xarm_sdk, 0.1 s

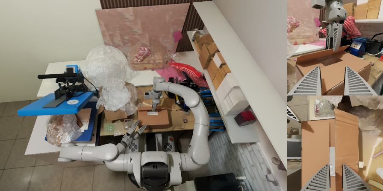R 508 -23 165, -15 10 -98, 99 4 -14, 29. L 374 73 158, 79 -57 -23, -58 -82 2, 58. Camera -152 34 1359, 56 2 -83, -1 -100 -3
right.set_servo_cartesian([508.0, -22.6, 165.4, -171.7, -6.2, 91.4])
right.set_gripper_position(205)
left.set_servo_cartesian([374.2, 72.7, 158.1, 175.3, -76.7, -30.8])
left.set_gripper_position(411)

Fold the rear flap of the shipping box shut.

right.set_servo_cartesian([498.7, -26.4, 153.0, -172.1, -5.8, 91.4])
right.set_gripper_position(209)
left.set_servo_cartesian([374.2, 72.7, 158.1, 175.3, -76.8, -30.9])
left.set_gripper_position(426)
